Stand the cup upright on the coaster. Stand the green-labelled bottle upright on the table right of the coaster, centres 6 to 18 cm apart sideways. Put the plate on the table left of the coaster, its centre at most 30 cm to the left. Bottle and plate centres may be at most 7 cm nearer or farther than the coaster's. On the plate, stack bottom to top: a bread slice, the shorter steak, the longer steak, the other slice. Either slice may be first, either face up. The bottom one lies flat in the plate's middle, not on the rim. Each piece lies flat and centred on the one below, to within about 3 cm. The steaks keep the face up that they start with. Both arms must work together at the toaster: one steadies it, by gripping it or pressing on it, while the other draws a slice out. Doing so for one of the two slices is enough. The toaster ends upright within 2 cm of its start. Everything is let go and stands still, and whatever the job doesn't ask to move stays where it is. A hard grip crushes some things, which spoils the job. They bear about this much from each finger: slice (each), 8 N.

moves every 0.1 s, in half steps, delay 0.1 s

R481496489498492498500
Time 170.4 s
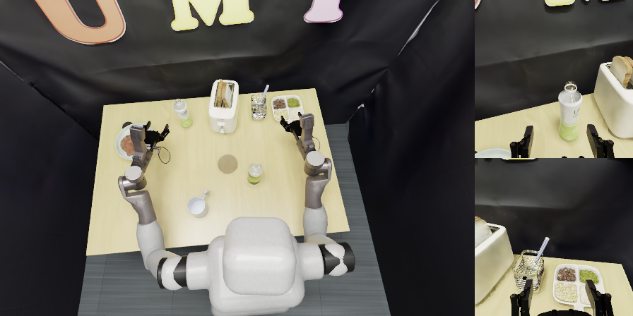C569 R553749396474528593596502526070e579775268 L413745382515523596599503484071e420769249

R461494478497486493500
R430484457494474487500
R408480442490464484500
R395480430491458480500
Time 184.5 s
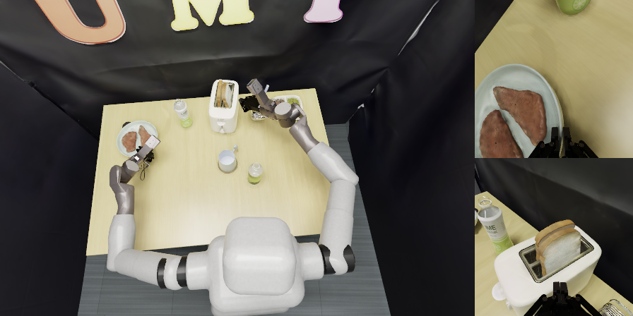C569 R498756419431547555562500578000e591726317 L388797373505575566574541447006e396748248

L497488504
L497490504
L497494504
L499494504
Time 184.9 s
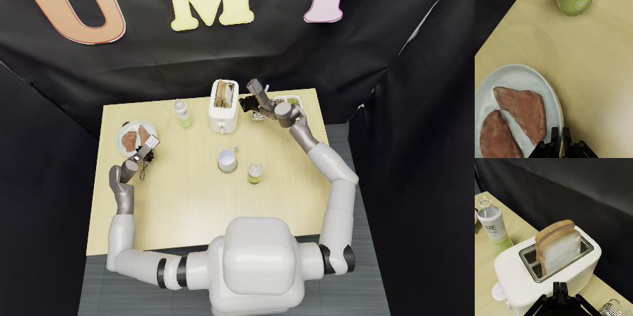C569 R498756419431547555562500578000e591726317 L388797374505575566574542447006e396748248

L500496502
hold
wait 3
L512500486500506500495
L527500472500510500495
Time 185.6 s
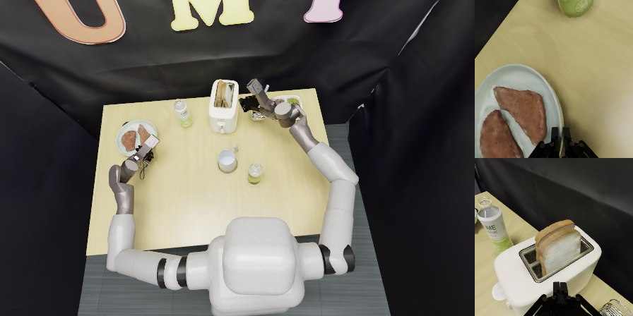C569 R498756419431547555562500578000e591726317 L389796373506574567573542446006e396747246

L546504448500518500495
L562506435500524500495
L568506423498528500495
L570506422498530500495
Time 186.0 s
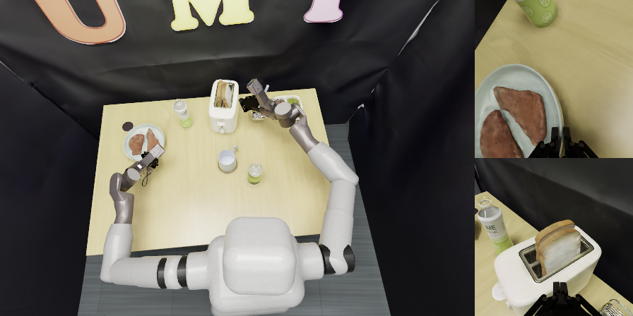C569 R498756419431547555562500578000e591726317 L400796362517574565564542436006e394744236

L571506420498530502495
L573508418498528502495
L573508418498528500495
L573508418498528500495
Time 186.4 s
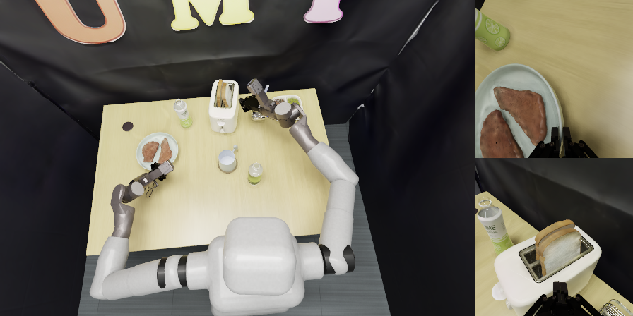C569 R498756419431547555562500578000e591726317 L415796347530574561549542424006e392739225

L571510420498528500495
L568510421498528500495
L547526444498518500495
L527540466498510500495
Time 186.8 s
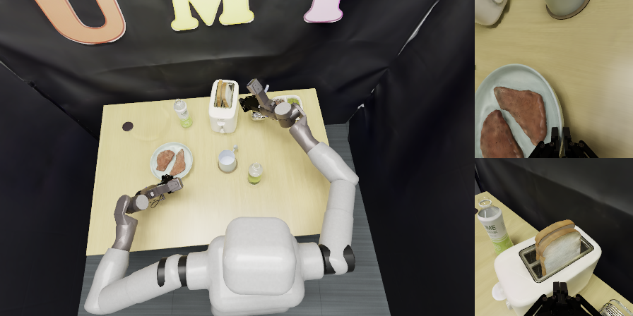C569 R498756419431547555562500578000e591726317 L428798333540574554535542416006e393736217

L511536483
L503526492
L500514498500500500517
L501508496500500500517
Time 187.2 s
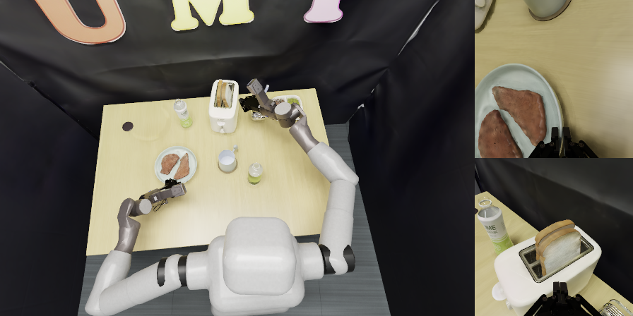C569 R498756419431547555562500578000e591726317 L429802332541574553533543416013e393736216

L499506496498498500514
L499508496
L499506496
L501506496
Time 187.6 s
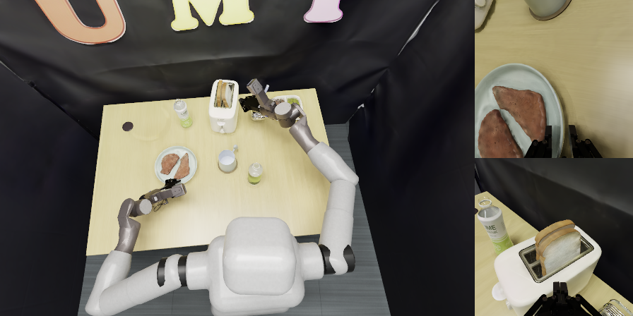C569 R498756419431547555562500578000e591726317 L429802332541574554533543416021e394736216

L501506496
L501506496
hold
hold
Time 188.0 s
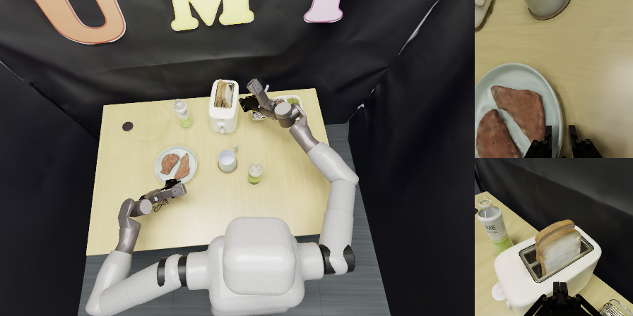C569 R498756419431547555562500578000e591726317 L429803331541574553534542416021e394736214

hold
L490484488
L481468477
L466452481496488497500
L453450487489474494500
L452464511485462490500
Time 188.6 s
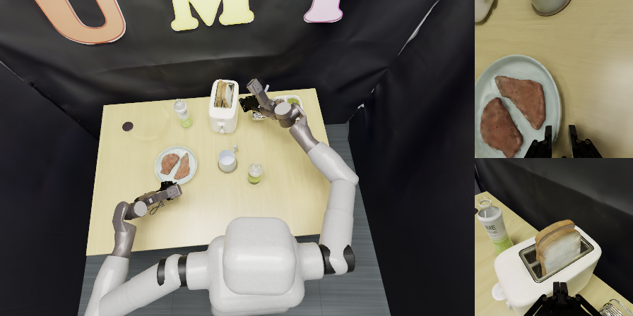C569 R498756419431547555562500578000e591726317 L423796327538576552542536417021e394735212

L459482530483456489500
L464492539481454489535
L465494541482456487535
L465494541482456487524
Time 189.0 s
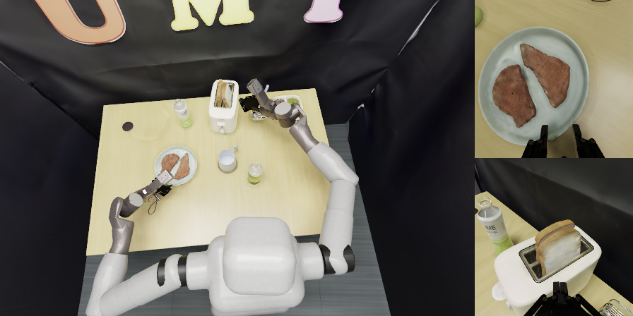C569 R498756419431547555562500578000e591726317 L415795332527581552570520431050e394737217

L465494543481454489506
L465492543481454489500
L467492544483456489500
L474492539487466490500
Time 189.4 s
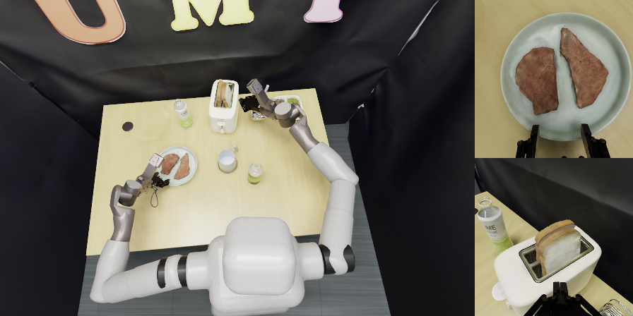C569 R498756419431547555562500578000e591726317 L407795339517587546590505457055e393741227

L483492532491474493500
L489492519496486497500
L499494510
L499498504
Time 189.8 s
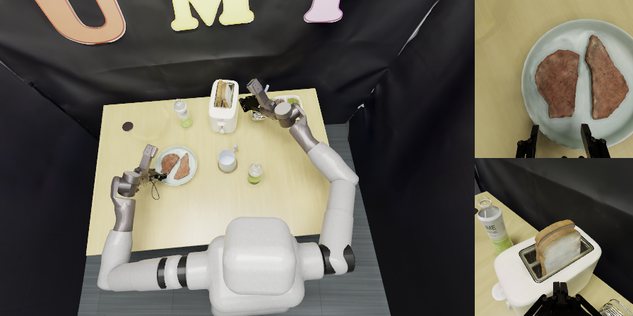C569 R498756419431547555562500578000e591726317 L405794343515588544594501467055e394745234

hold
hold
hold
L508514511
L515528522500498500500
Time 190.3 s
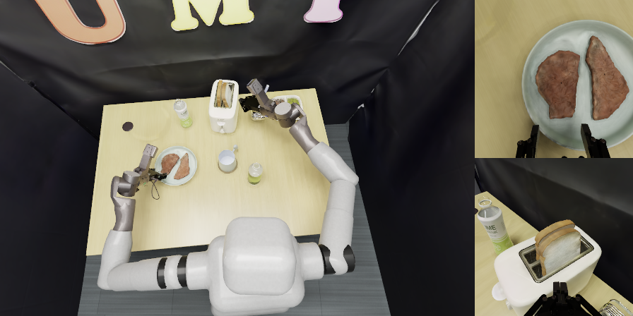C569 R498756419431547555562500578000e591726317 L406796344515588545595501468055e395746235

L517546521
L512552516500498498500
L509540505
L506524499
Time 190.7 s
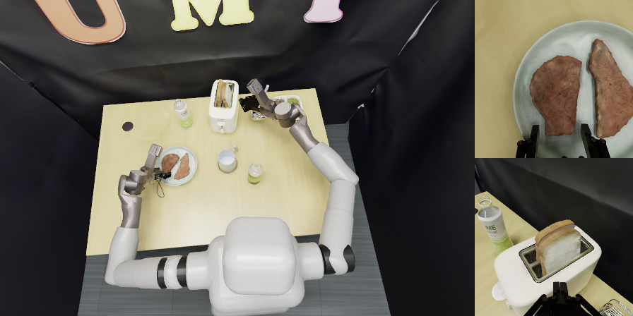C569 R498756419431547555562500578000e591726317 L408804347515588545595500469055e397750237

L502510498500500502460
L500506498500500502460e494494499
L505504497498500500460e494492499
L503504496498500500460
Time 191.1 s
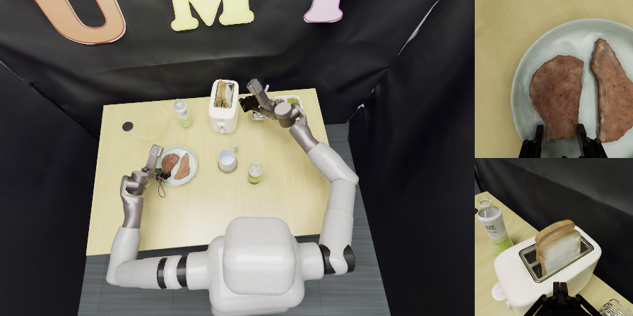C569 R498756419431547555562500578000e591726317 L408804347514588546595501469044e398750237

L503504496498500500460
L503504496498500500460
L503490496
L503476496
L502456500
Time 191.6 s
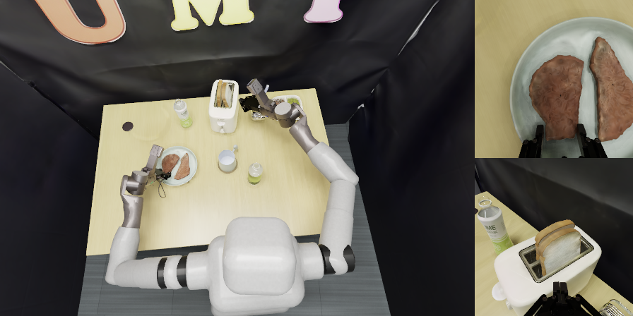C569 R498756419431547555562500578000e591726317 L409804346514589543595500469044e396748237

L497442508
L493450509
L489466504
L496482501
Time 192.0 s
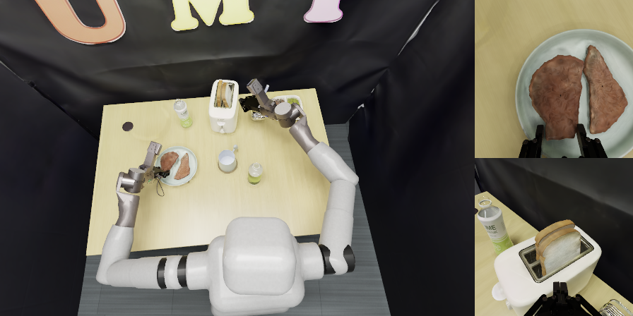C569 R498756419431547555562500578000e591726317 L409795346515589544595500469044e392743238

L495490503
L497494504
L497494504
L497496504
L498496502
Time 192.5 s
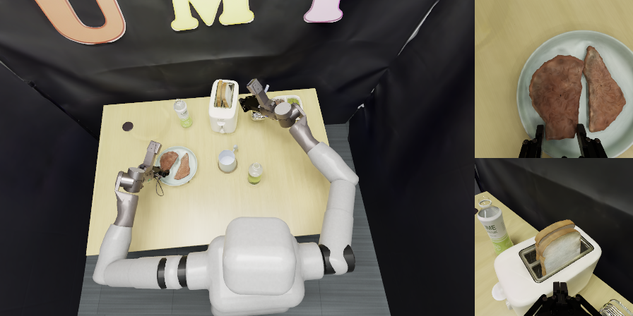C569 R498756419431547555562500578000e591726317 L408795346514589544595500469044e391741238

L500496502
hold
hold
hold
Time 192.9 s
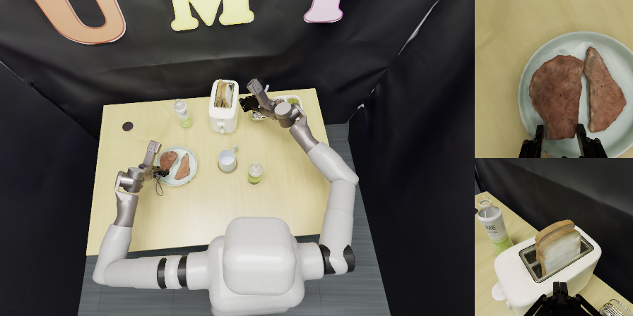C569 R498756419431547555562500578000e591726317 L408794347514588544595501469044e391741238

hold
L481500503502496500490
L465500507502492500490
L433502512500484500490
L417500516500480500490e489480508
L396498521500474500490e486474514
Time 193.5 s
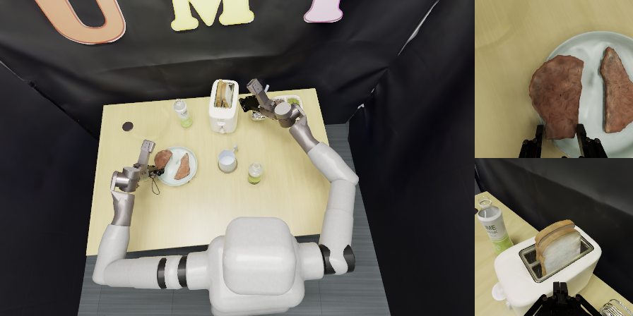C569 R498756419431547555562500578000e591726317 L398794349511588547598500478043e391740239

L384502521500472502490
L404522518500478500490
L431542512500484500490
L471554504498492498490
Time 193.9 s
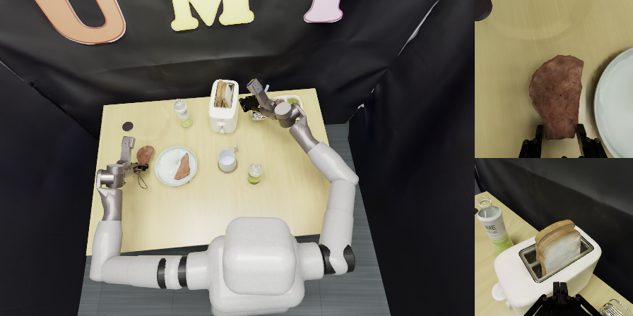C569 R498756419431547555562500578000e591726317 L379799353502588548600501493043e390738242

L492552501
L500534498e498494502
L500522498e494488501
L494508497498500502517
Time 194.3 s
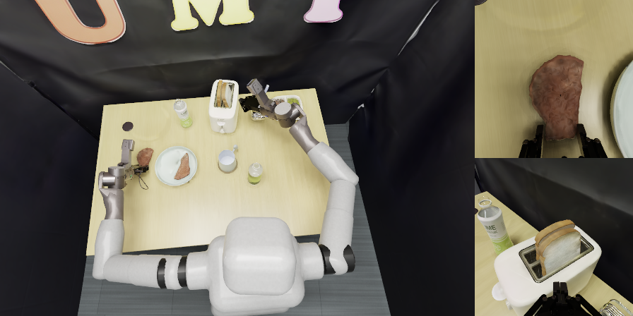C569 R498756419431547555562500578000e591726317 L378805353503588548600500494043e390739243

L498504498498500502517
L498500500500500500516
L500502498500500500505
L500504498
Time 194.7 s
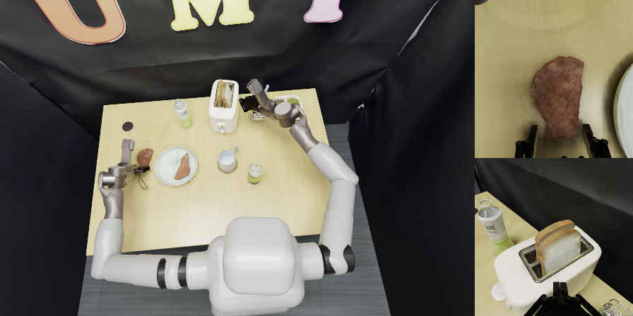C569 R498756419431547555562500578000e591726317 L378805353502588547600501494060e390738243

L500504498
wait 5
L500482498
L500462500
L520438501
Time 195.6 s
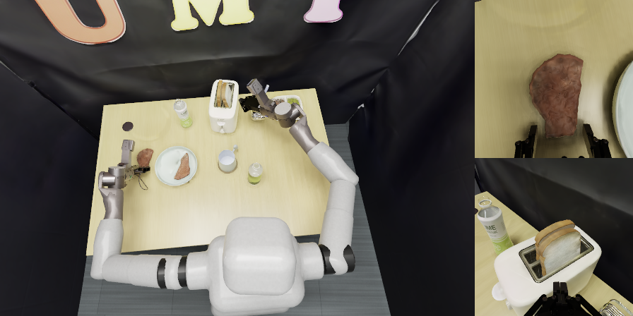C569 R498756419431547555562500578000e591726317 L378803352502589546600500494060e390737242

L542426500500500500500
L583450496498502500500e492480501
L612476497496504501500e487468506
L623494488491506503505
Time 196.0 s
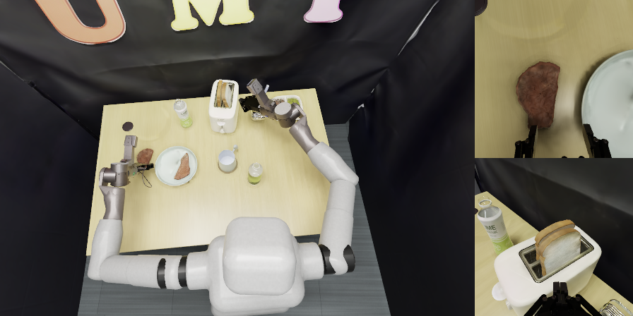C569 R498756419431547555562500578000e591726317 L395793351503590544600500495061e389736243

L623494488493506503505
L623492492496504501500
L627494491494506501500e512518540
L610494494496506501500e508504542
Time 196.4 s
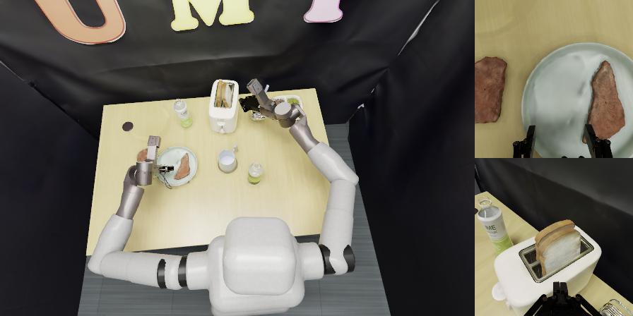C569 R498756419431547555562500578000e591726317 L416793348502592539600500494064e389736248

L589492497
L561494497498502500500
L545496499
L520496503e494480513
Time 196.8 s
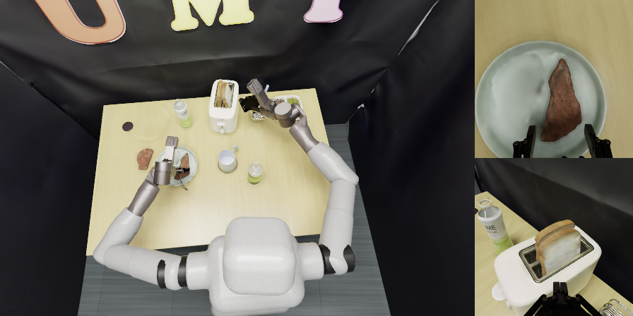C569 R498756419431547555562500578000e591726317 L429793347502593537600500493064e391737253

L510496501e491478507
L496496499
hold
hold
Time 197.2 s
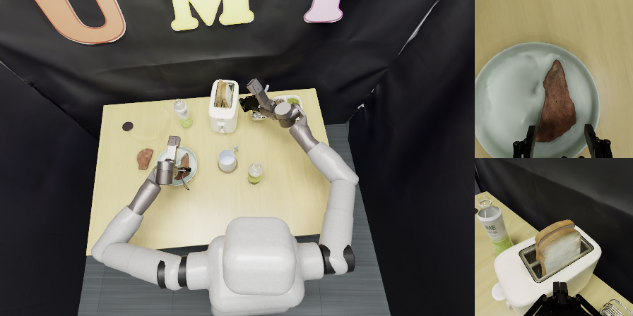C569 R498756419431547555562500578000e591726317 L430792347503593538600500492064e390736255

hold
L502510512
L503520523
L507536535500498500500
L506546543e516508539
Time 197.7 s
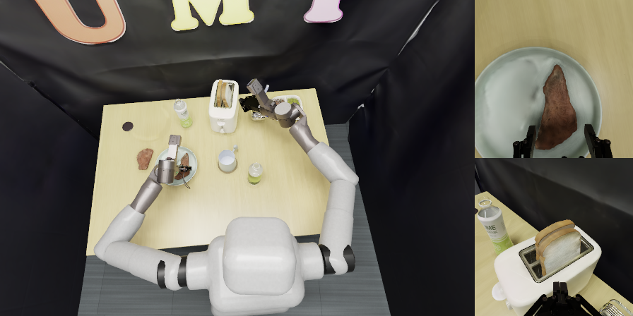C569 R498756419431547555562500578000e591726317 L430796352502592539600501493064e392737257

L506550529e508496529
L496546514
L498534502
L498524498
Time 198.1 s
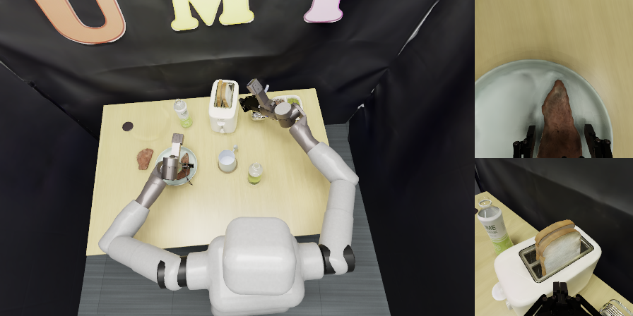C569 R498756419431547555562500578000e591726317 L431804356502592538600501493064e393738261

L498510500498498500460e495488505
L500504500498498500460e495486505
L496500501500500500460
L496500499500500500460
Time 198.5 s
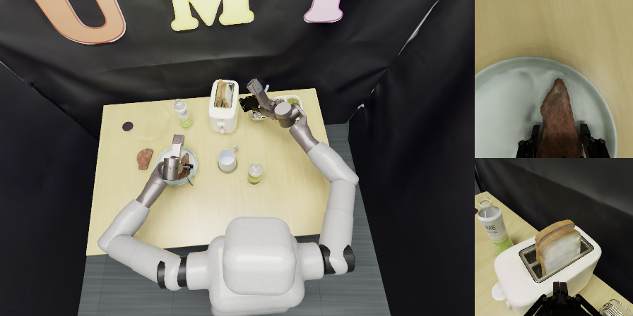C569 R498756419431547555562500578000e591726317 L431806356502593538600500493053e393737262

L496500499500498500460
L498500500500498500460
L500486500
L500470500
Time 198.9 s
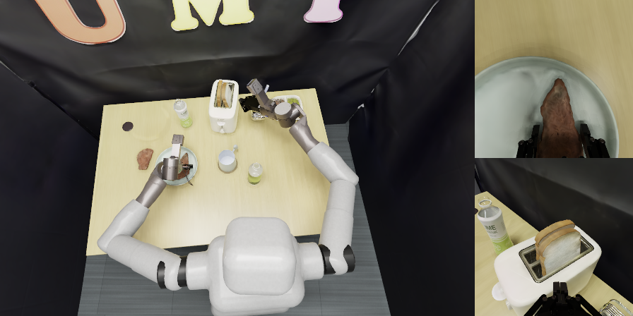C569 R498756419431547555562500578000e591726317 L431805355502593537600500494053e393736262

L499450504
L499440506
L499450506e487466508
L499464506e487466506
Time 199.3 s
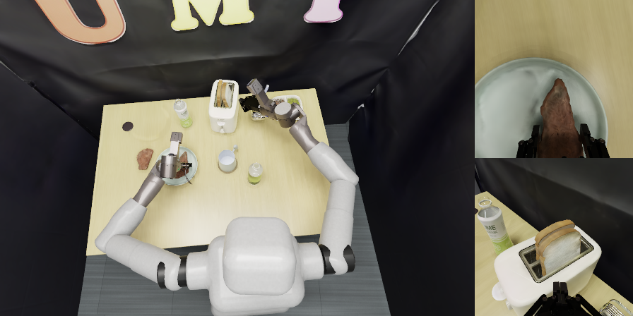C569 R498756419431547555562500578000e591726317 L431796355502593537600500494053e392734262

L498482502
L500492502
hold
hold
